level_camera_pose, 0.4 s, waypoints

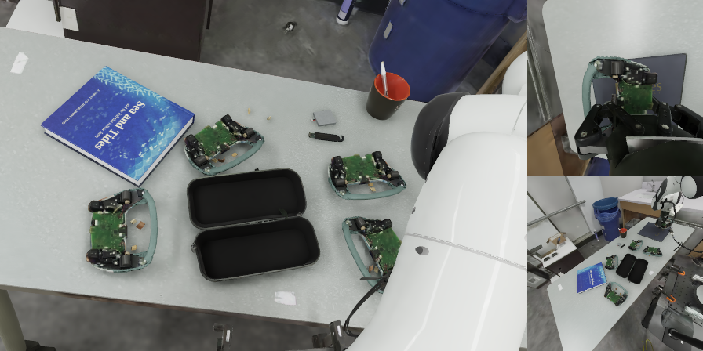R 735 801 515, 15 99 -7, -99 15 6, 68. Camera 888, 15 82 55, 98 -18 0
R684700379515599493401515506068

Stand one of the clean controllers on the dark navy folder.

R690707376516599494401516498028
